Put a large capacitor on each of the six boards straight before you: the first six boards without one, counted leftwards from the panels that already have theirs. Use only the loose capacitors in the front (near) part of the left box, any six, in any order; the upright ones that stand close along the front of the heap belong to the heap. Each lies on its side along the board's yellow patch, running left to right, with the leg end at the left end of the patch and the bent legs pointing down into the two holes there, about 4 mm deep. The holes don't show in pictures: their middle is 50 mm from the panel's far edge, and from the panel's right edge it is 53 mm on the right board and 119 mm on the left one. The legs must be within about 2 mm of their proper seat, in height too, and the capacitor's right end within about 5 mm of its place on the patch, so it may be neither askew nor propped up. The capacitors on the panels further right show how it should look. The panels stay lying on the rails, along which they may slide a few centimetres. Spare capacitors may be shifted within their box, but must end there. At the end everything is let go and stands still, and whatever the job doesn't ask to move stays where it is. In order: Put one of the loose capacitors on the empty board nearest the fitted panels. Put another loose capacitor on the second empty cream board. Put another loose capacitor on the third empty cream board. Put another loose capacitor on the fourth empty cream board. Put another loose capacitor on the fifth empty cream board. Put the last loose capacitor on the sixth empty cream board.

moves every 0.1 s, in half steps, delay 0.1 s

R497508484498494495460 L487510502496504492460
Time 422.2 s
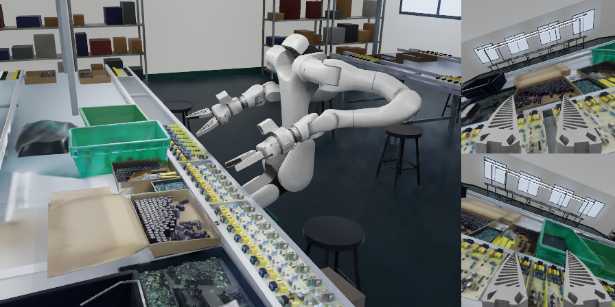C520 R454661771411536471459467585119e616627798 L500659641413534466474528593119e648601642

R493516466496486488460 L474522502492506487460
R489514454496480486460 L461524501489510483460
R487508445496478488479 L455524501488512481460
R490502437498476489488 L450520497486512478460
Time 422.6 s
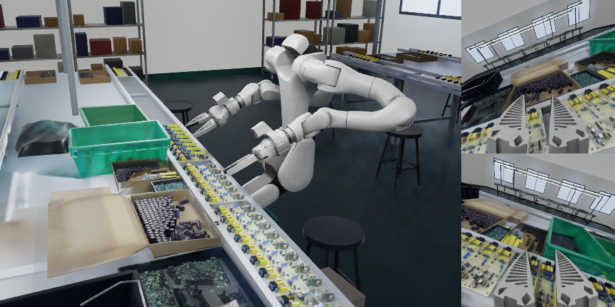C520 R453665764418543461448473581061e609635801 L496665642415543468482534592054e642606637

R491500433498472487500 L446516496486512478485
R493492430501470490500 L444510491486514478500
R492486425505468493500 L444510485488514479500
R495484422508464494500 L443506480490514480500
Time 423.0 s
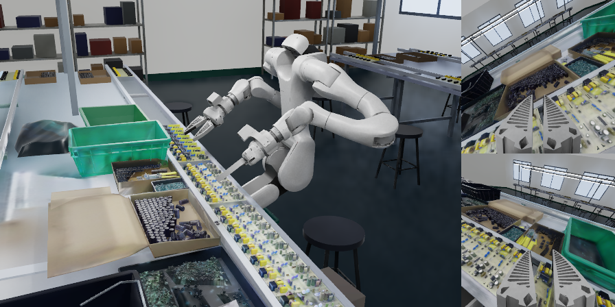C520 R454666750432550446430479569054e588651809 L487672642422556473498541591026e624614626

R495484424511464498500 L445504477493512478500e384452437
R497482425516462503500 L447498471495510479500e388420440
R502482420520458505500 L448492467494508481500
R501484424524456510500 L452488468500504483500
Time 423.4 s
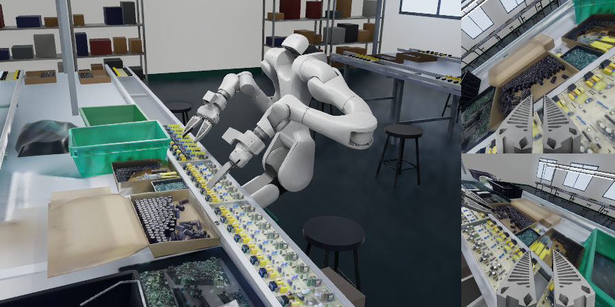C520 R455664732451557434413475542054e555657821 L479679641433571480516541590026e601606615

R499482430526454516500e337470536 L450478461501502484500
R502488433531452519500 L453474465505498485500
R499488436534450523500 L453466465507496486500
R494490443537446528500 L457466470511492487500
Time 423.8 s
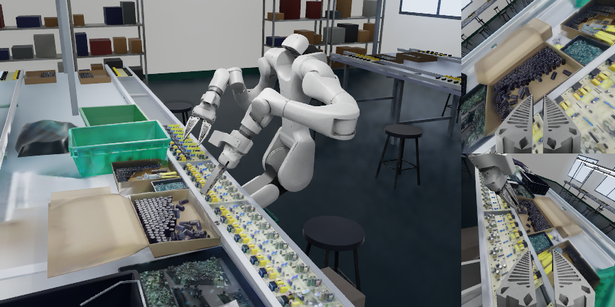C520 R459663718467565432408463510054e528652828 L475681637444581483521534592026e587597611

R490488450538444530500 L466472476513488486500e435478492
R491492459540442531500 L473476480513484486500e441464492
R487490464539440533500e366382489 L473466474512480489500
R485488471541436535500e384388474 L477470479514478490500
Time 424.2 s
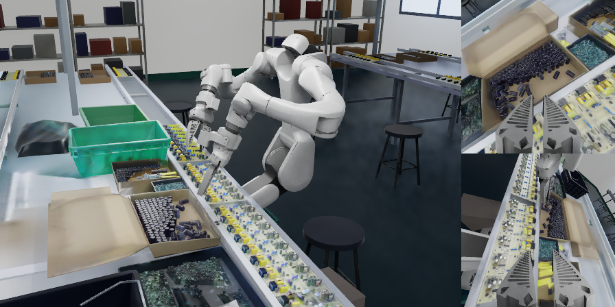C520 R464668707484581443424454455054e498633827 L472680633459590487515521597026e574593609

R482484479543432536500 L484478486515474488500
R484482484540430531500 L481470481511470491500e465408498
R496490486540430525500 L474456476510468495500
R491484497538432524500 L472452482511466498500
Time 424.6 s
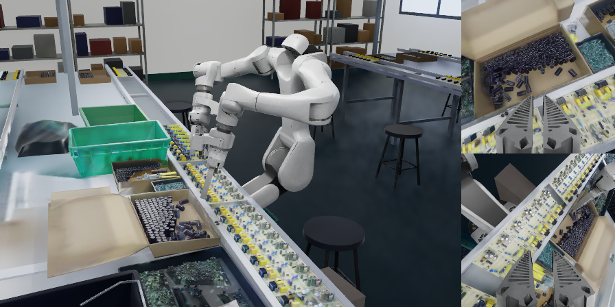C520 R467672706494593465465465413054e480613818 L476682633474596491500509600026e566581609

R487474500537430521500 L479462488510466497500
R492472506535434516500e450356432 L479466493507468498500
R494472506534438512500 L479466495507470498500
R495474507529444508500 L484476499505472498500
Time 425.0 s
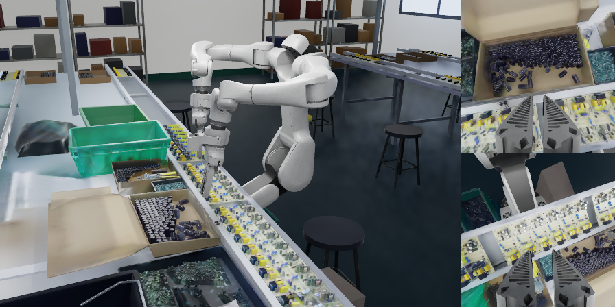C520 R469672710497599486506486401054e470592808 L477681633482598493480503598026e562570610

R500480511528448505500 L487482500503474497500
R499486508516470503500e496438456 L485482499502486501500
R494488498506490502500e500468481 L484482497499496504500
R497496497 L493492502
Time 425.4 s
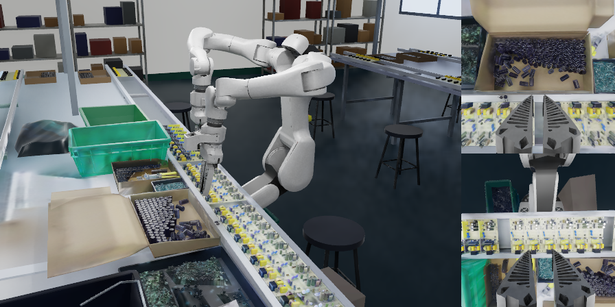C520 R469669712496600500533501406054e467577797 L476679633485599493467502595026e558563612

L497496503
hold
hold
hold
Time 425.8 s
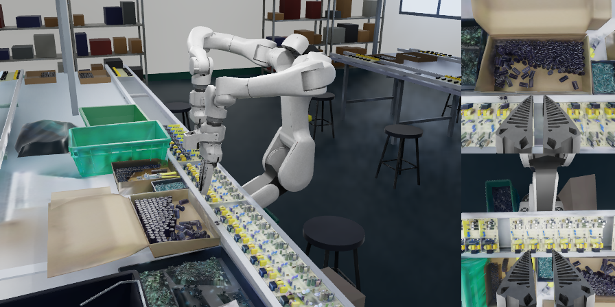C520 R468669712496600500533501406054e467576797 L476679633484598493467502594026e558563613

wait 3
L497502503498510499500
L494502506497518497500
L482504515493532495500
L474508525492542493500e434470532
L465516541491554490500e411468548
